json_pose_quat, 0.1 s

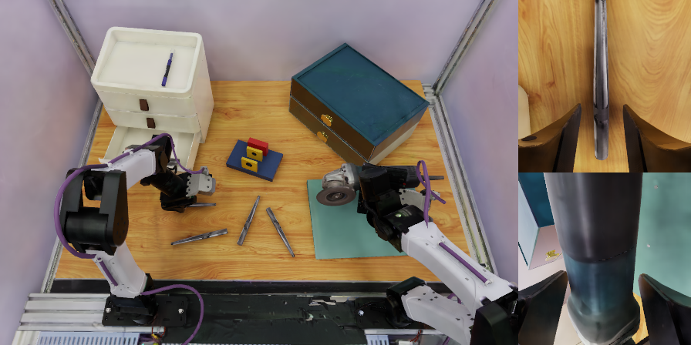R 306 -246 142, 77 -28 -57, -60 0 -80, 71. L 293 247 20, 0 -41 -91, -100 -3 1, 37. Camera -158 15 971, 50 2 -86, 1 -100 -1
{"right": {"position": [0.306, -0.246, 0.142], "rotation": [0.224, -0.581, 0.670, -0.405], "gripper": 0.071}, "left": {"position": [0.293, 0.247, 0.020], "rotation": [0.152, 0.701, -0.681, 0.148], "gripper": 0.037}}

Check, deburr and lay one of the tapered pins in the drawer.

{"right": {"position": [0.317, -0.241, 0.158], "rotation": [0.260, -0.560, 0.668, -0.415], "gripper": 0.030}, "left": {"position": [0.294, 0.247, 0.016], "rotation": [0.154, 0.703, -0.679, 0.145], "gripper": 0.038}}
